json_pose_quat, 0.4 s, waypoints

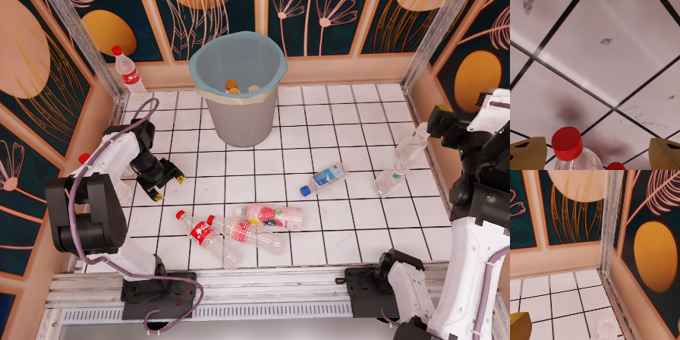R 281 -412 380, 94 -28 -18, -27 -96 7, 82. L 266 290 86, -8 -19 -98, 67 -73 9, 58. Camera -107 26 855, 49 1 -87, -2 -100 -2
{"right": {"position": [0.281, -0.412, 0.380], "rotation": [0.116, 0.762, -0.084, 0.631], "gripper": 0.082}, "left": {"position": [0.266, 0.290, 0.086], "rotation": [0.074, 0.928, 0.358, -0.071], "gripper": 0.058}}

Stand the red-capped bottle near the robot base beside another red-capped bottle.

{"left": {"position": [0.219, 0.280, 0.098], "rotation": [0.070, 0.900, 0.400, -0.159]}}
